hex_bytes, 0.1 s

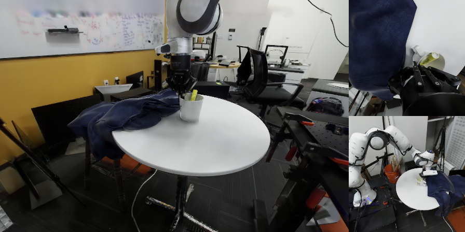R 38 209 570, 9 99 -6, 85 -11 -52, 5. Camera 282, 2 45 89, 100 -4 0

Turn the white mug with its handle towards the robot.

7ED8387C98037E08F3FFF
